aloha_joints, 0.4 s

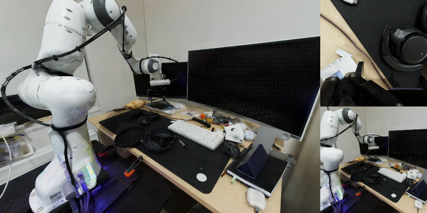R joints 18 24 -10 -109 4 134 -45, 624 88 139, 0 -1 -100, -76 65 0, 85. Camera -133 -500 444, 75 56 -34, 59 -81 -4
[0.310, 0.422, -0.179, -1.904, 0.075, 2.333, -0.790, 1.00]

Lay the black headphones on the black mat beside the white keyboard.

[0.311, 0.417, -0.180, -1.907, 0.074, 2.331, -0.790, 1.00]
